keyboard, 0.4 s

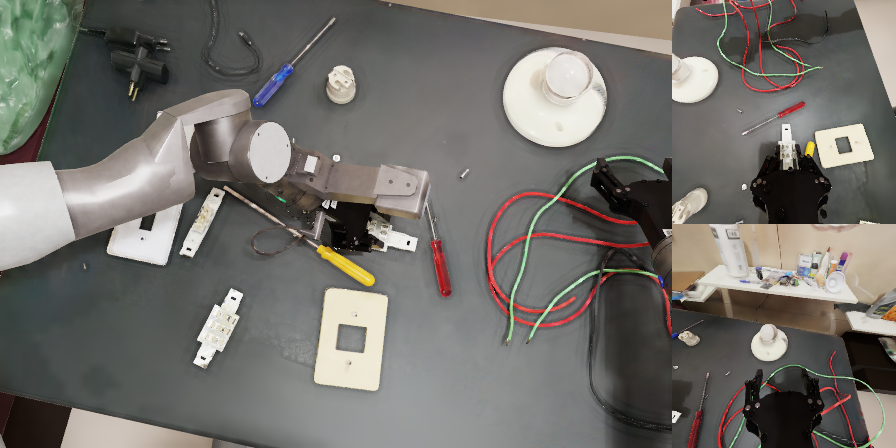R 342 833 272, -2 60 80, 100 1 1, 70. L 51 923 222, 55 82 -15, -26 0 -97, 26. Camera 986, 0 97 24, 100 0 0

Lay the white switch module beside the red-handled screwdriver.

L> d8 f12 w3 x14
